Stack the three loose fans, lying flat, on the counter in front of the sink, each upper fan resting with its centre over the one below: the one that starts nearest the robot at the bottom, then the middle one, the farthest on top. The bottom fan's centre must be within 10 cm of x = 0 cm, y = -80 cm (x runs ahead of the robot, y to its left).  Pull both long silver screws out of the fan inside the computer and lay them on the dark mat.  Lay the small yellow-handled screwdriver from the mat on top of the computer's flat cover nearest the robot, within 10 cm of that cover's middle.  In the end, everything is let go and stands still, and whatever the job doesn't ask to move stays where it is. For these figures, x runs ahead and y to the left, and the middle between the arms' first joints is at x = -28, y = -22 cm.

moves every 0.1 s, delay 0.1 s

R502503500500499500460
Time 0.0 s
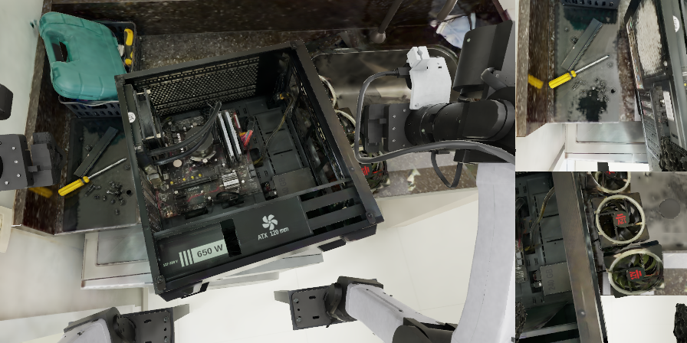C568 R558613316494587548599501511085 L422615297496590544599497513094

R504507501500499499460
R508515502501497499460
R513520502502496498473
R520530504504492497483
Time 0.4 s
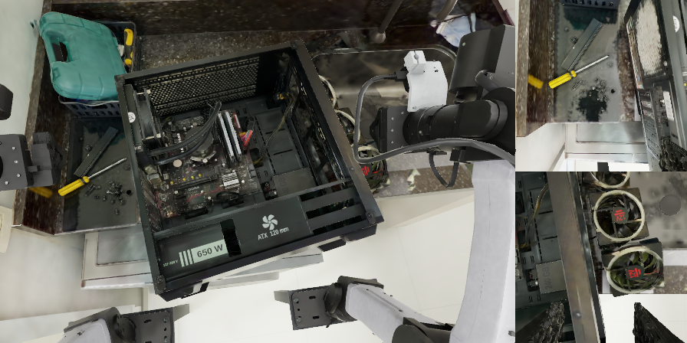C568 R561619316495589545600500510032 L422615297496590544599497513094

R524534506507489496500
R530544509509485495500
R533549514511482494500
R535552517513480494500
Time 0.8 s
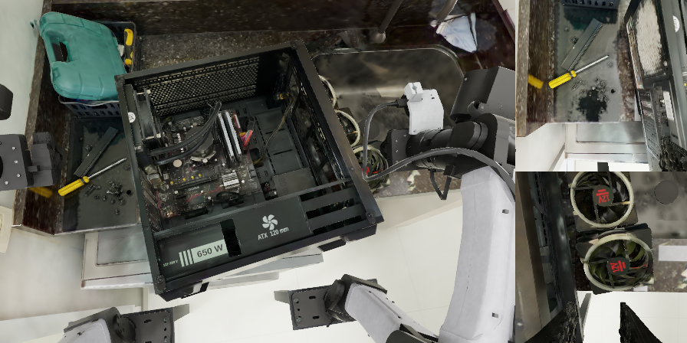C568 R573639315495590543599498517029 L422615297496590544599497513094

R535551520514479493500
R533546522515479493500
R531544523513480493500
R524534520512482494500
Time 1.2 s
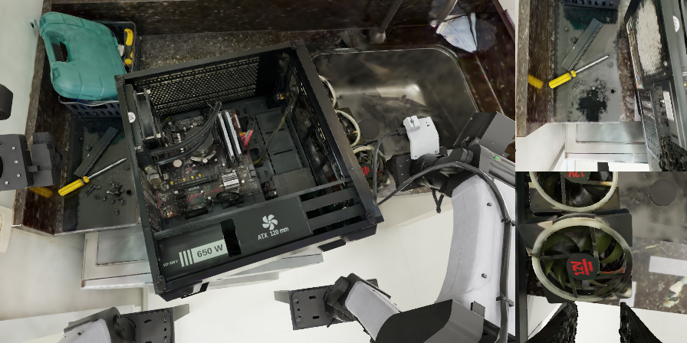C568 R584656317493588547596493528029 L422615297496590544599497513094

R518524518511485494500
R511513514510487496500
R506509511508490497500
R502505507506493499500
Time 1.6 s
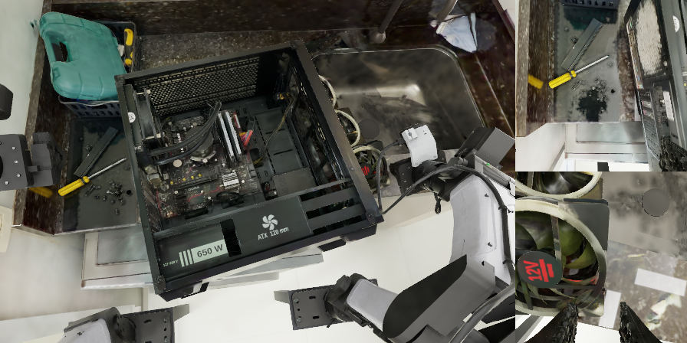C568 R590663320494585552592485536029 L422615297496590544599497513094

R498503504504494501500
R496501503503496502500
R495502501502497503500
R495502501501497503500
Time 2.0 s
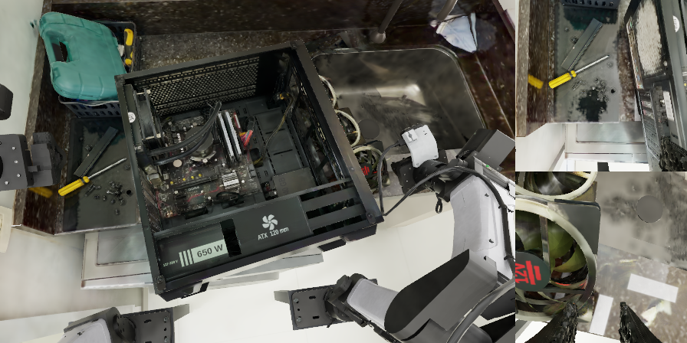C568 R591663321494584554591482538029 L422615297496590544599497513094

R494502500501497503500
R495502500501498503500
R496502499
R498501499
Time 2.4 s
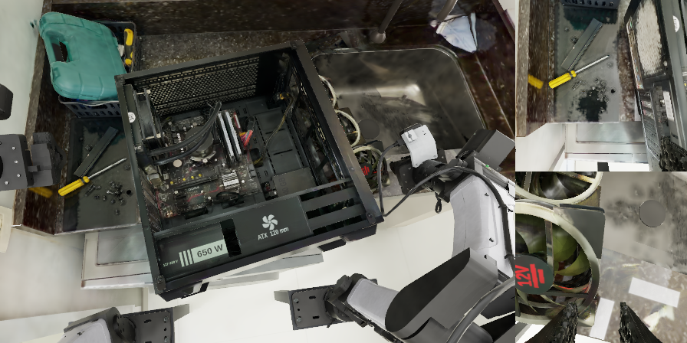C568 R590664321491583555590484540029 L422615297496590544599497513094

hold
hold
hold
R500506503
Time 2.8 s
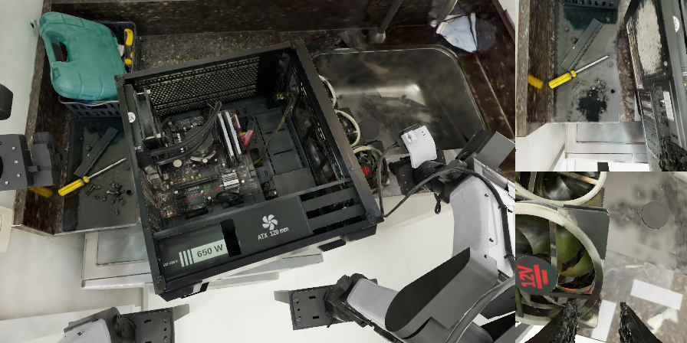C568 R590664321490583555590484540029 L422615297496590544599497513094

R500511506
R499517509
R499519512501500500500
R498517514
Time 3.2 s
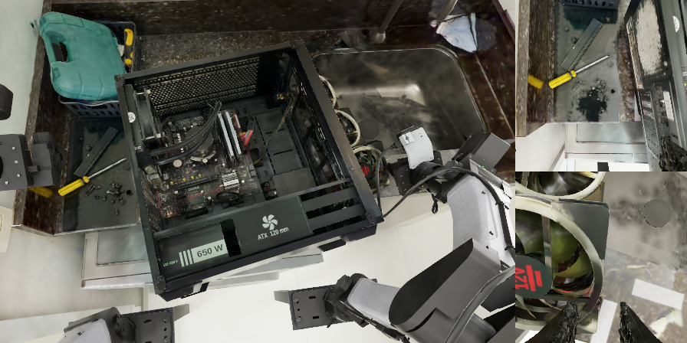C568 R590669322489583554590485541029 L422615297496590544599497513094

R498515516
R498512516
R498512515
R499507510
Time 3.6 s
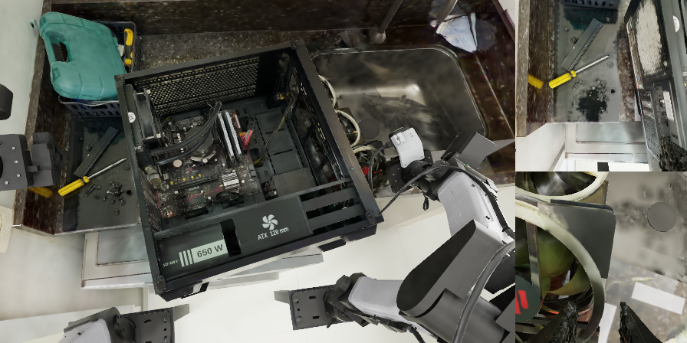C568 R589674326488583555590485542029 L422615297496590544599497513094

R500504507
R501500504
R500500503
R500501502
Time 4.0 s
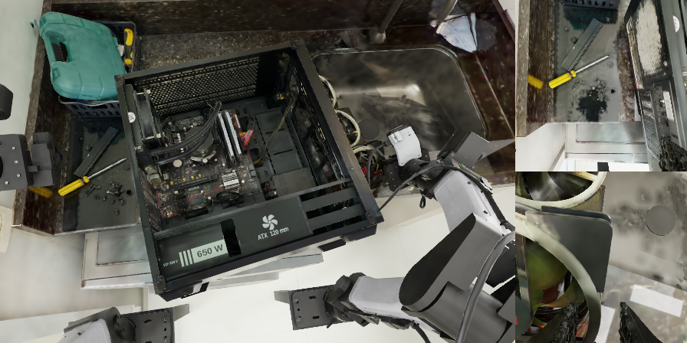C568 R589674327489582556590484541029 L422615297496590544599497513094

R499501502
hold
hold
R503502499
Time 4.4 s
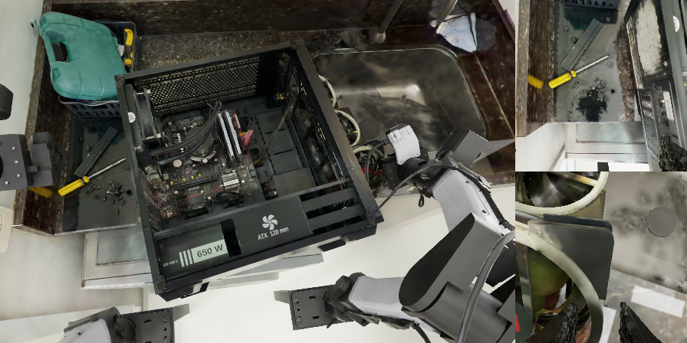C568 R588674328489582556590485541029 L422615297496590544599497513094

R503501499
R502501499
hold
hold
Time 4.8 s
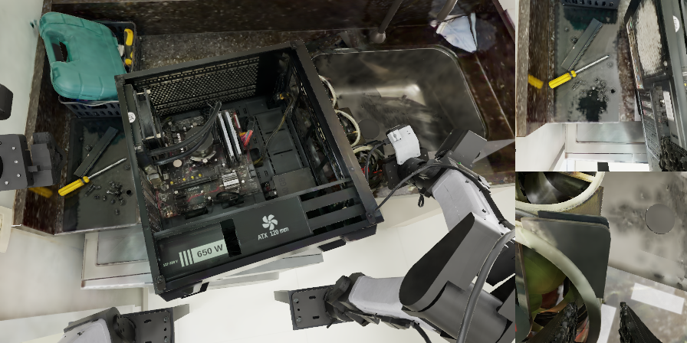C568 R589675327490583556590484540029 L422615297496590544599497513094

hold
R500500500500500500471
R500500500500500500471
R501499500500500500490
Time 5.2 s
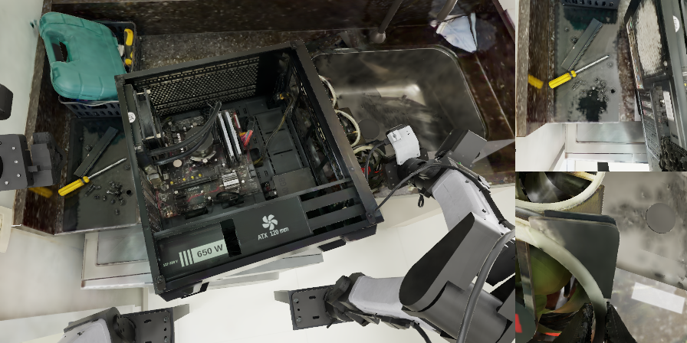C568 R589675327490583555590484540010 L422615297496590544599497513094

R500498501500499500491
R500498501500499500491
R500498501500499500491
R503490501499500500491
R506482502497501500491
R521471503492503500491
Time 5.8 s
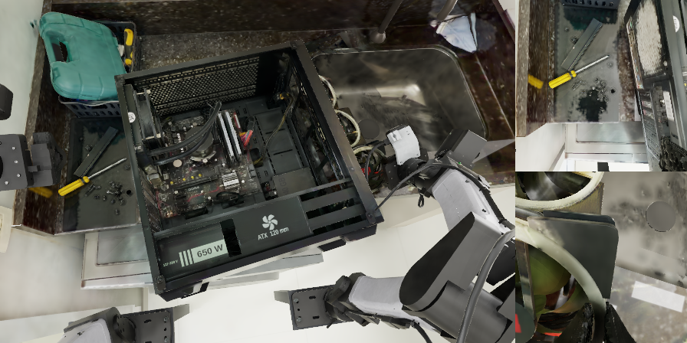C568 R589674327490584554591485540010 L422615297496590544599497513094

R534464504487505499491
R555474501479508499491
R566490494471510499491
R569506487465511501491
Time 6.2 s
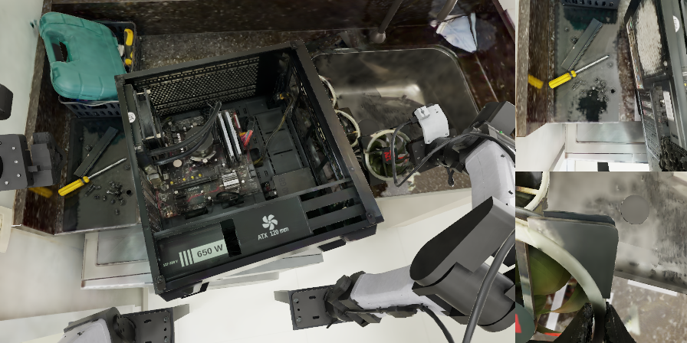C568 R607663334497589545593487533010 L422615297496590544599497513094

R567512482463511501491
R552516478466509502491
R540518476470507502491
R523523474475506503491
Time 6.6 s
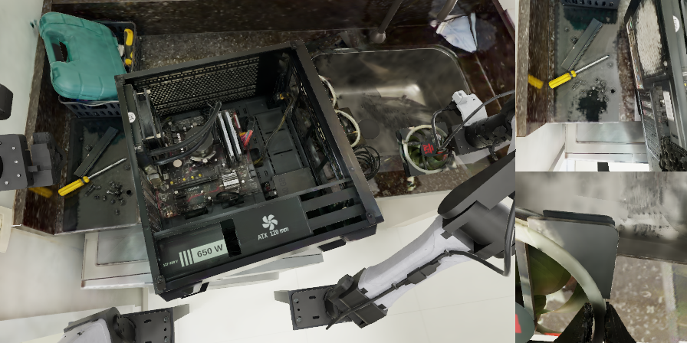C568 R632670336503599517597493524010 L422615297496590544599497513094

R515526476479505504491
R507525478484504504491
R505523482488503503491
R501521484491503502491
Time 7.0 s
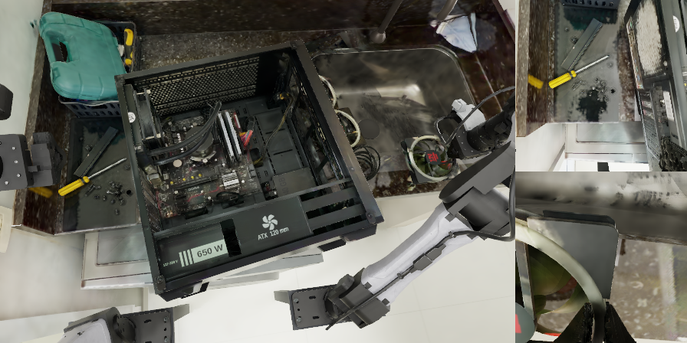C568 R636679334501600505597498523010 L422615297496590544599497513094

R500520487493502501491
R499514489495502501491
R499511490495502501491
R499507491496502501491
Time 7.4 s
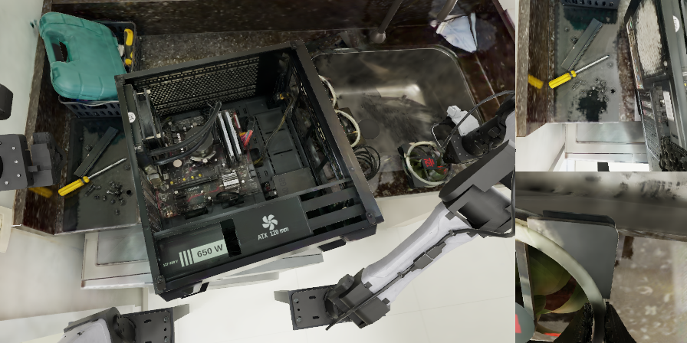C568 R636682333501600503597499522010 L422615297496590544599497513094

R499505491496502501491
R498505491496502502491
R498505490496501502491
R498505490496501502491
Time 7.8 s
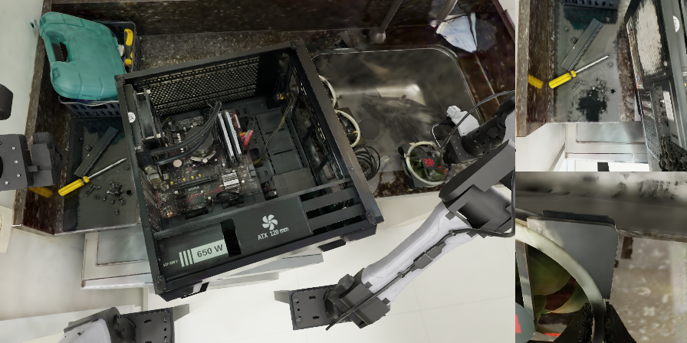C568 R636682332501600502598498522010 L422615297496590544599497513094

R497504491496501502491
R497503493497501502491
R496501495
R496500497
